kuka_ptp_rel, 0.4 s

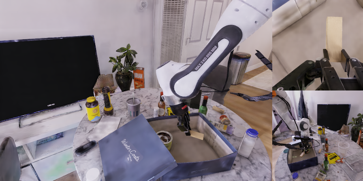R joints 6 31 5 -117 -9 125 -2, 469 75 103, -39 -15 -91, -33 94 -2, 25. Camera 265 607 583, 65 -62 -44, -70 -72 -2

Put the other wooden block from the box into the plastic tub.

PTP_REL {A1 -0.20, A2 -0.01, A3 0.12, A4 -0.02, A5 0.17, A6 0.14, A7 -0.08}
GRIP(0.1)
